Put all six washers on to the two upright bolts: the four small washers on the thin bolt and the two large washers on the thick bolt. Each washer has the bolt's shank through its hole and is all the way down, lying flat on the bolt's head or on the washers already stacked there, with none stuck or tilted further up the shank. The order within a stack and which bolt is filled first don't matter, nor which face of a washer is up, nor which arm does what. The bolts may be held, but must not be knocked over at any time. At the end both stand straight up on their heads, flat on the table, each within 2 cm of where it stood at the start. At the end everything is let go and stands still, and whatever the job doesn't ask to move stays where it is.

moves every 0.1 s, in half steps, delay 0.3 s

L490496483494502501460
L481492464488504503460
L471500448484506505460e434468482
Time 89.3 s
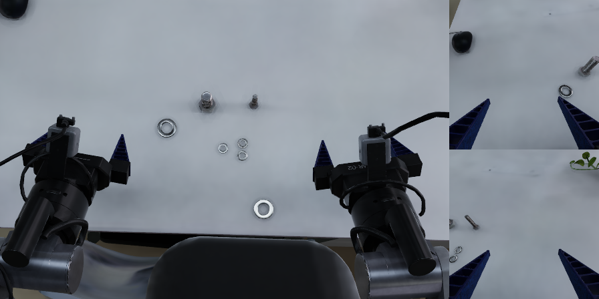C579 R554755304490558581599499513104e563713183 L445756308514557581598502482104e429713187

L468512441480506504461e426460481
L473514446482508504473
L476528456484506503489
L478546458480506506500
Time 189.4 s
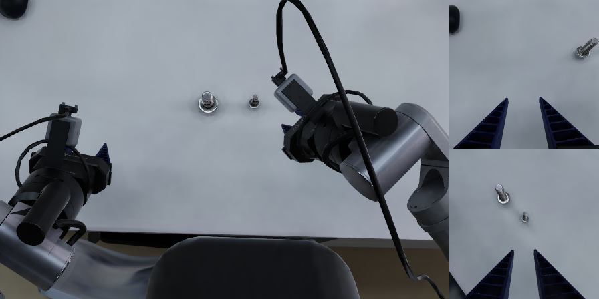C579 R528754311460584538569500573032e592706237 L444755303514575565598500479048e398705205

R509500491
R511500491
R511500491
R509500493
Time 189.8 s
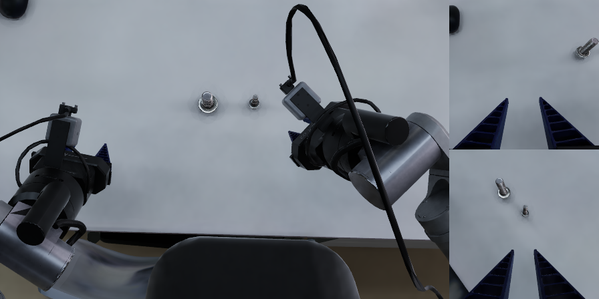C579 R530754309460584538569500573032e593706233 L444755303514575565598500479048e398705205

R506500495
R504500498
hold
hold
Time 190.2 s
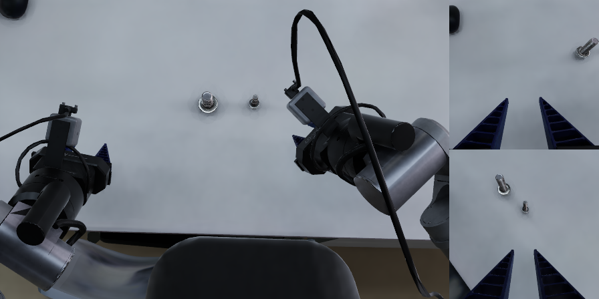C579 R532755307460584538569500573032e594706231 L444755303514575565598500479048e398705205

hold
hold
hold
hold
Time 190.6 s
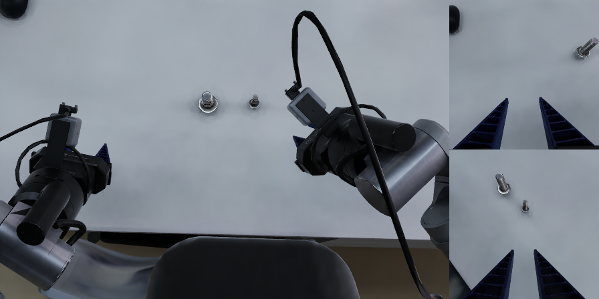C579 R532755307460584538569500573032e595706231 L444755303514575565598500479048e398705205

hold
hold
hold
hold
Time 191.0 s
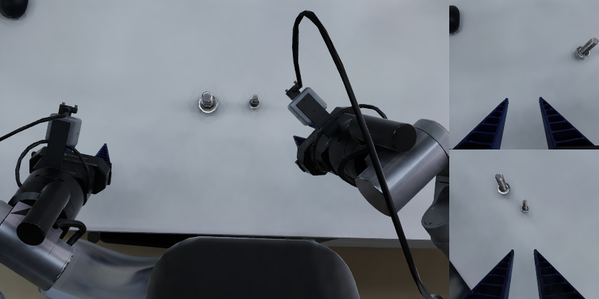C579 R532755307460584538569500573032e595706231 L444755303514575565598500479048e398705205

hold
hold
hold
hold
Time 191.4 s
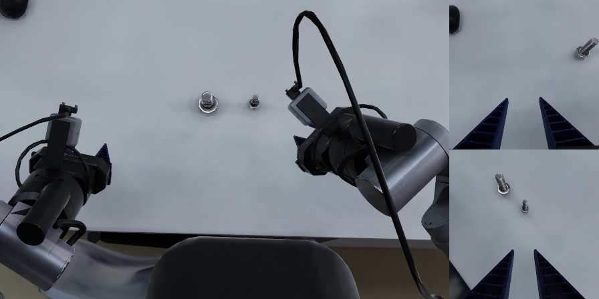C579 R532755307460584538569500573032e595706231 L444755303514575565598500479048e398705205

done
